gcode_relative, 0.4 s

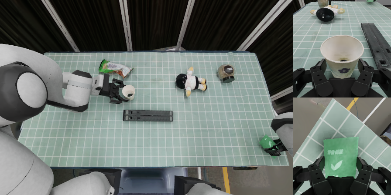R 274 -598 33, -1 0 -100, -66 75 1, 64. L 478 164 41, 8 -87 -49, -100 -10 0, 64. Camera 142 31 859, 37 3 -93, 10 -100 1

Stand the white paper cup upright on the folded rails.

T1 G91 G1 X16.6 Y43.8 Z37.0 A0.0 B0.0 C0.0 S64.0
T2 G91 G1 X-0.2 Y0.5 Z5.1 A-0.2 B-0.1 C0.1 S61.0
